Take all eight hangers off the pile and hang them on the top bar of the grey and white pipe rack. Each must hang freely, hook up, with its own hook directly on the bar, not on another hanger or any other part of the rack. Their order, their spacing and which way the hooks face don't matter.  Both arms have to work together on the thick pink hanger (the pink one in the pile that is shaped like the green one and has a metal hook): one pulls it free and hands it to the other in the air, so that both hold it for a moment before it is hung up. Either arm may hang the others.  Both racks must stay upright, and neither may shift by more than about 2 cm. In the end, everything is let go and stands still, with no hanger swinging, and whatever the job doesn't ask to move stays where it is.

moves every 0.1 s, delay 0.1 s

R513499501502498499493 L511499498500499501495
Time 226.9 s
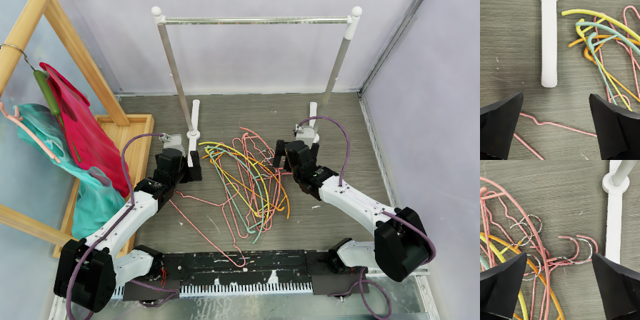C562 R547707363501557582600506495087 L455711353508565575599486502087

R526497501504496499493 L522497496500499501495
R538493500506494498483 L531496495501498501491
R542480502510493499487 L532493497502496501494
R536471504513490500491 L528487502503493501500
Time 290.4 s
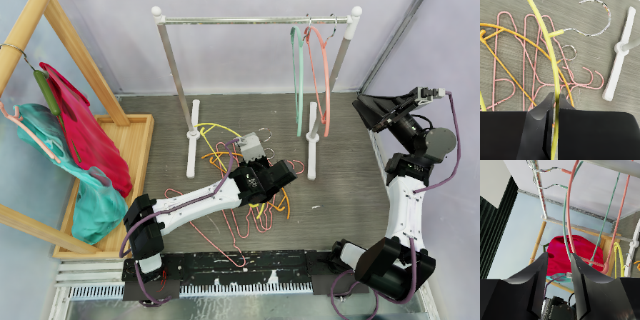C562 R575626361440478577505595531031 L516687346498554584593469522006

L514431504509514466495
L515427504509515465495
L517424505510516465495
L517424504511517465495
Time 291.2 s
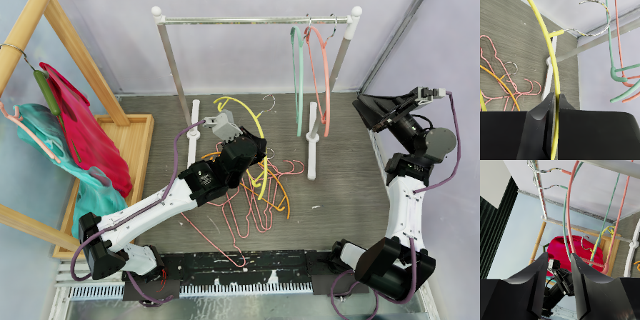C562 R575626361441478578505595531031 L517656351534532589568427501006

L517427501512516471495
L518420501513517470495
L516429496511514474495
L517416501513515469495
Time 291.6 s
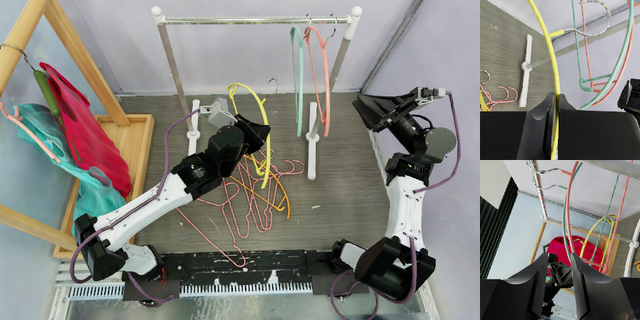C562 R575626361441478578505595531031 L519646355544521587555417492006

L514429499511513474495
L517425504512514472495
L518421506513515471495
L516428503512514474495
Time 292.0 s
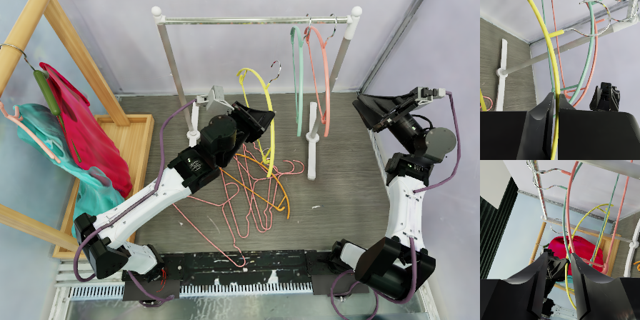C562 R575626361441478578505595531031 L521635359550509586542410485006

L514429501512514475495
L512431498512514476495
L513429499512514476495
L512430500513514477495
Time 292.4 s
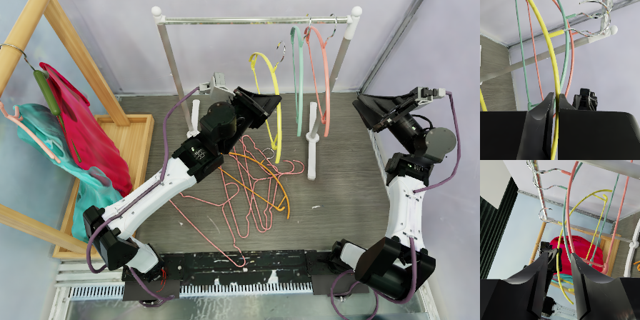C562 R575626361441478578505595531031 L525626365554498584529406480006

L509440494512513481495
L506449489511512484495
L503455485510511487495
L502457484509510488495
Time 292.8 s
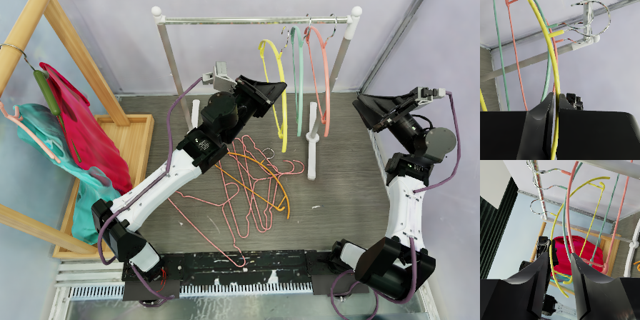C562 R575626361441478578505595531031 L527620368556492583521405477006

L501458485509509488495
L501459485509509489495
L501463486509508490495
L501471488508507492495
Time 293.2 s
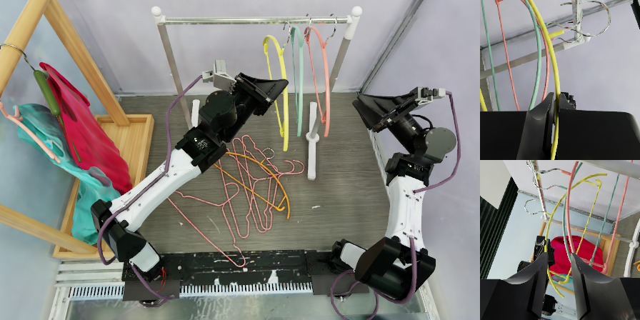C562 R575626361441478578505595531031 L527616367558487581515405474006

L501480491506505494495
L500488493504504497495
L500494496
L499498499
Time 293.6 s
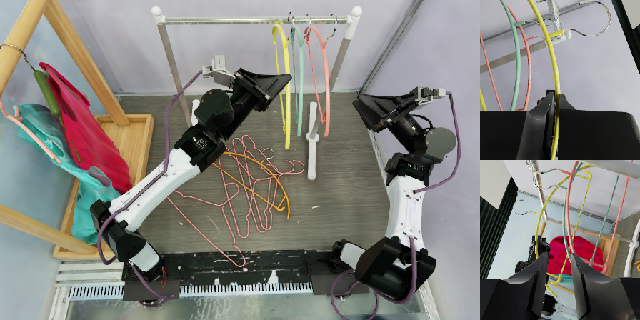C562 R575626361441478578505595531031 L528610365561479576508406468006

hold
hold
L498501500
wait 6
L501500507
L502500514
L505499520
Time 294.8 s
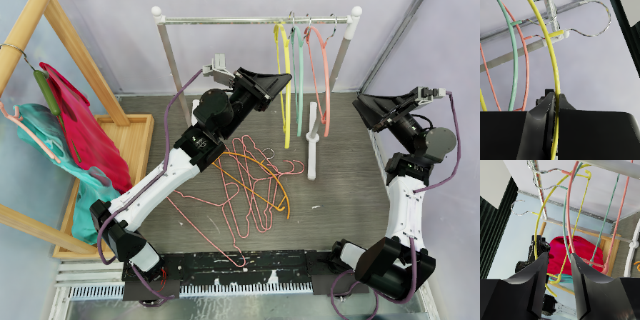C562 R575626361441478578505595531031 L528609365561478576507406467006

L509502524
L516512527497501503495
L517513527497501502495
L514514524497502502495
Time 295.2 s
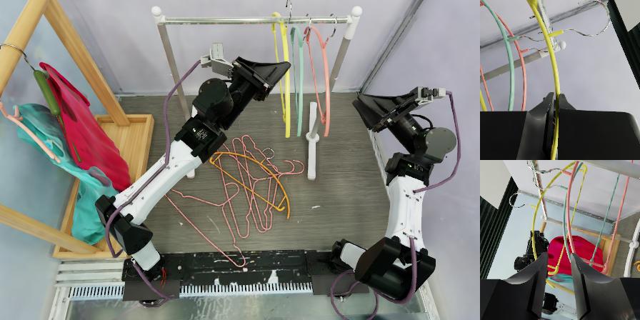C562 R575626361441478578505595531031 L527606370559477577507406466006

L513516521498502502495
L511520517498502501495
L510524514498502501495
L511526513498503501495
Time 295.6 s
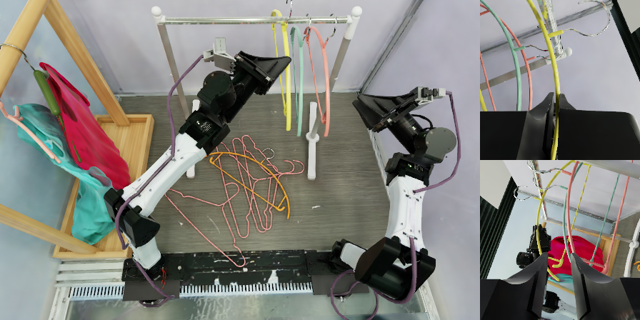C562 R575626361441478578505595531031 L528608376559478578509406466006

L511529514498503501495
L512534516498503501495
L513538517497502501495
L514535514497503501495
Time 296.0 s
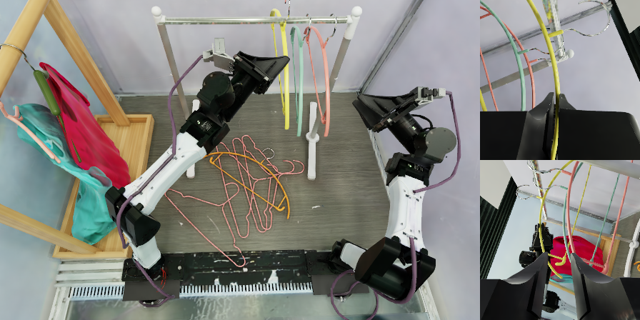C562 R575626361441478578505595531031 L527610378559476577508407465006

L513533512497503501495
L512530510498503501495
L510529509
L510530508498502501495
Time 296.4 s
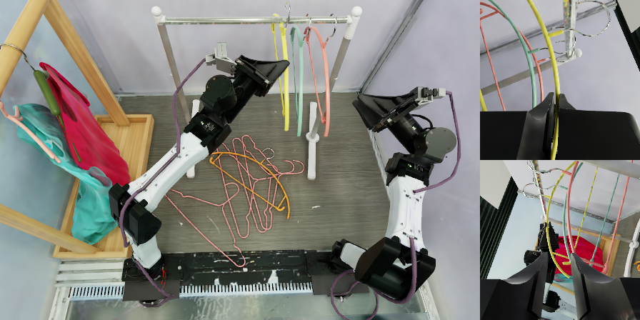C562 R575626361441478578505595531031 L528614379559477577508406466006

L510530507498502501495
L510529507497502501495
L509527506
L509522505
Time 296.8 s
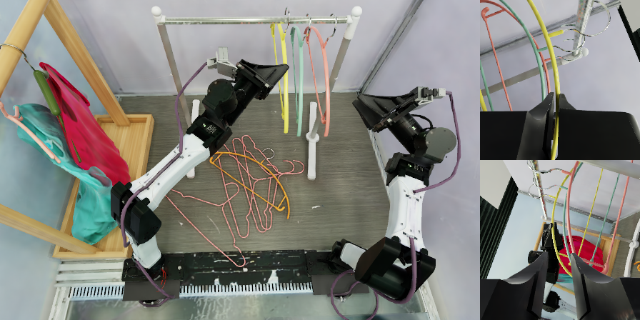C562 R575626361441478578505595531031 L529618380559477577508406466006

L508521505
L508519505
L508518505
L508519505
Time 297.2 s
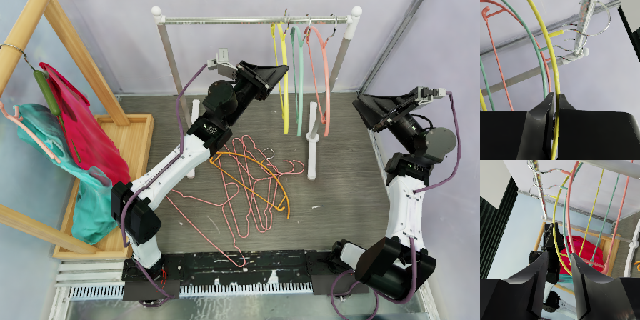C562 R575626361441478578505595531031 L529618380559477577508406466006

L508519505498502501495
L508519505
L507516504
L505510503
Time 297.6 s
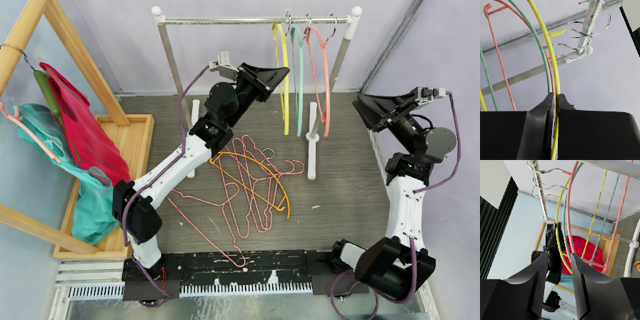C562 R575626361441478578505595531031 L530622381560478577507406467006

L501502500
L499497499
L499497499
L499497499
L499497499
L499497499
L499497499
L499497499
L499498499
L499497499
L499498499500499500527
L499498499500499500527
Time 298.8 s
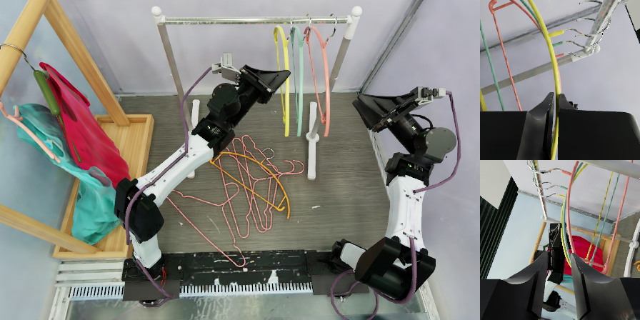C562 R575626361441478578505595531031 L531624382561479576508406468007

L499498499500499500523
hold
hold
hold
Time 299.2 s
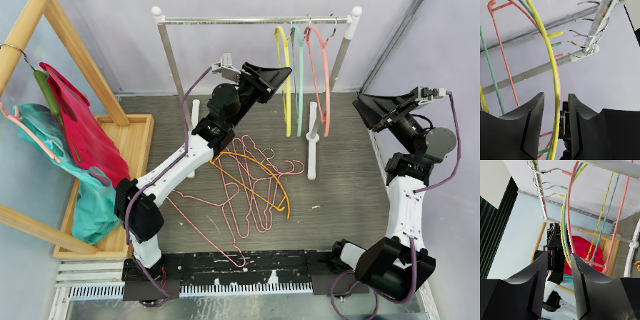C562 R575626361441478578505595531031 L531623382561478576507406467031

hold
L491501496
L483502493
L477504489
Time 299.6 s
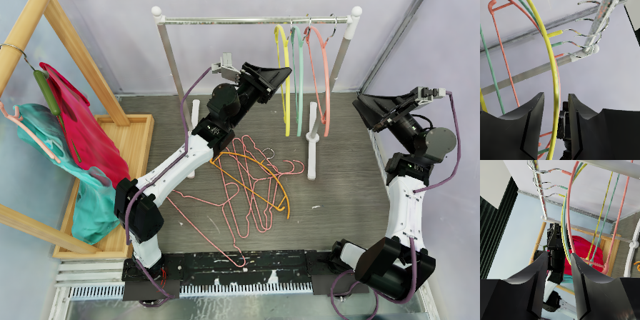C562 R575626361441478578505595531031 L531624381561479576508406468031

L473500488
L467504489501499502500
L465511489500499505500
L470525488497498511500
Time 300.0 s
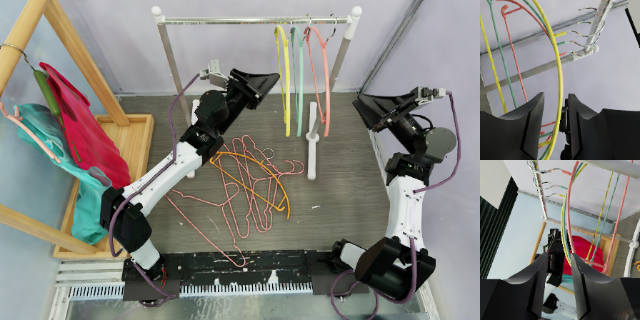C562 R575626361441478578505595531031 L522626378559481578510405469031

L476535489496496516500
L487537491495497517500
L493548494493495520500
L497557496491493523500
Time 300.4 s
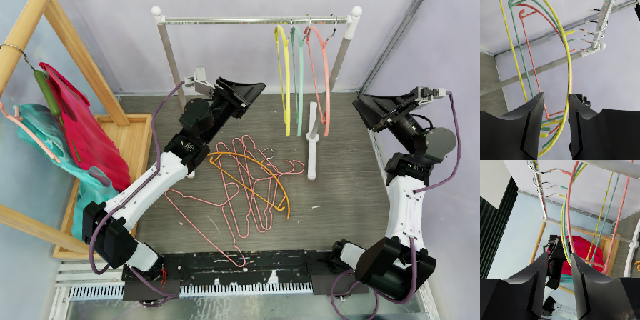C562 R575626361441478578505595531031 L514630373558487581519406471031

L498553498491494521500
L501555495491493522500
L501555493491492523500
L500548494493493520500
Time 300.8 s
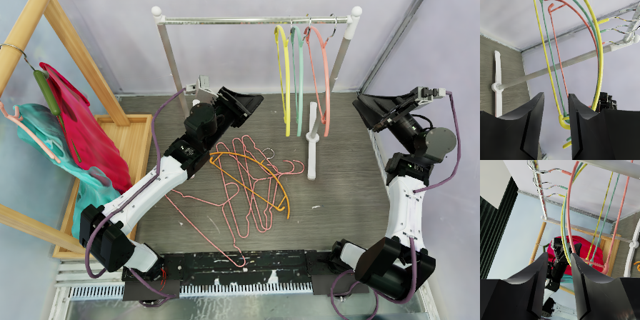C562 R575626361441478578505595531031 L513641372554502584536409479031

L501552493492492522500
L500554495492491523500
L500549496493492521500
L503555494492492523500
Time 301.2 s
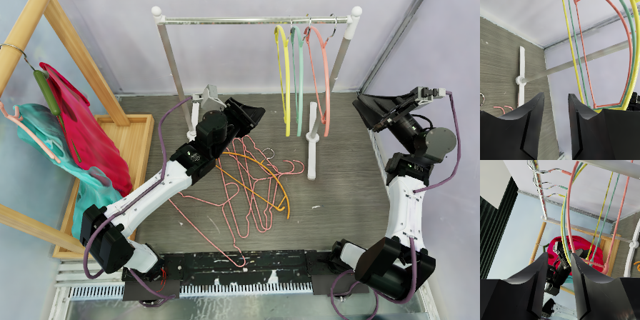C562 R575626361441478578505595531031 L515651369547514587551415487031

L504561496491491525500
L504559498491491523500
L506563498490491524500
L505561498491490525500
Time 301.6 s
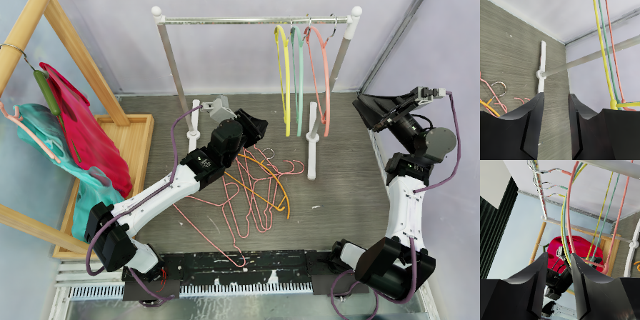C562 R575626361441478578505595531031 L517662366539527588564424495031

L503548499493491521500
L506547497493491522500
L506548496493491523500
L504542498494491521500
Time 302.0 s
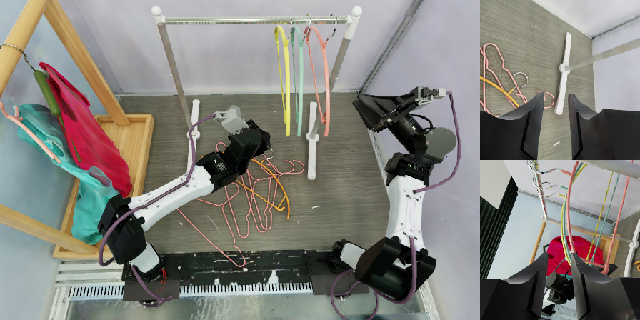C562 R575626361441478578505595531031 L520675365527539588576436505031

L505548495493491522495
L504551494492490523495
L503544496493490521500
L504548494493490522500
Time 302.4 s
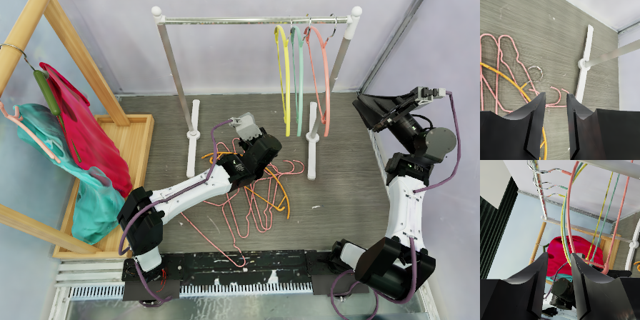C562 R575626361441478578505595531031 L524686363516547587586450512027

L502551492492489523500
L498541494494490519500
L498543493494490520500
L496544491494490521500
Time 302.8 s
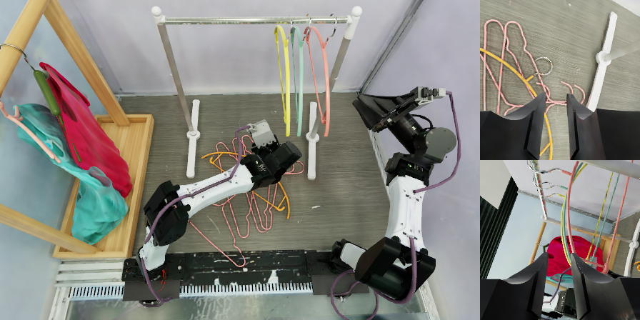C562 R575626361441478578505595531031 L529697362503554584591464519027

L496533495496491518500
L495535493496492518500
L491534491495492518500
L491525495497493515500
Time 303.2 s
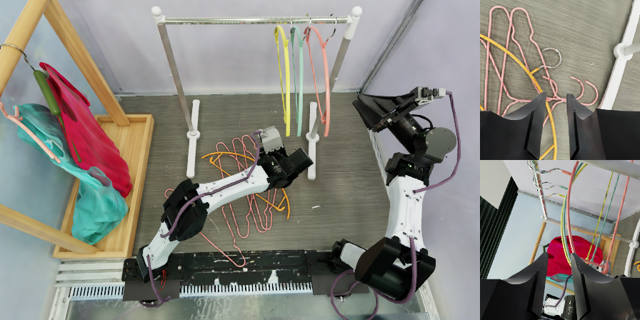C562 R575626361441478578505595531031 L531705360493558581594476526027

L492526494497493515500
L490527493497494516500
L492525494498494516500
L490522494498495514500
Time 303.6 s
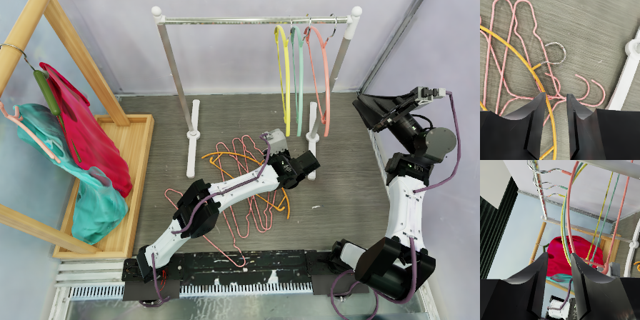C562 R575626361441478578505595531031 L533709360486560579594483530027

L488521493498495514500
L487518494499496513500
L489517496500496513500
L490519495499496514500
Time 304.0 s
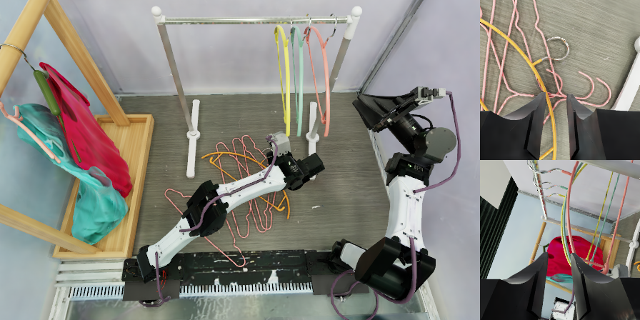C562 R575626361441478578505595531031 L534712359481561577594488533027

L491520495499496514500
L490519495499496513500
L485517494499497513500
L484513495500498512500
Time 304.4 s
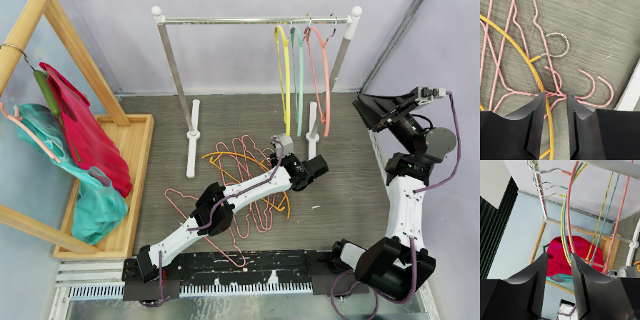C562 R575626361441478578505595531031 L536715359478561576593491534027

L485509496501498511500
L487509497501498510500
L487509497501498509500
L488509498501498509500
